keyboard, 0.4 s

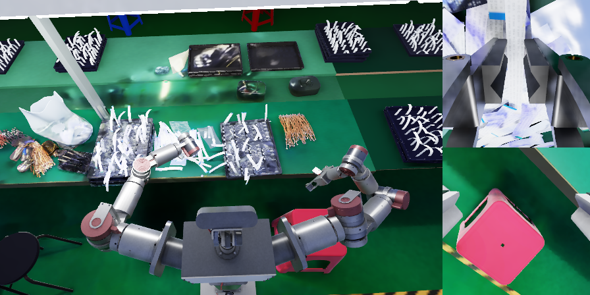R 449 1177 522, -4 95 31, 73 -18 65, 82. L -263 1317 760, -17 95 26, -51 14 -85, 13. Camera 1344, -2 85 52, 100 2 0

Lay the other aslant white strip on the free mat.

L> d14 r1 s11 x5
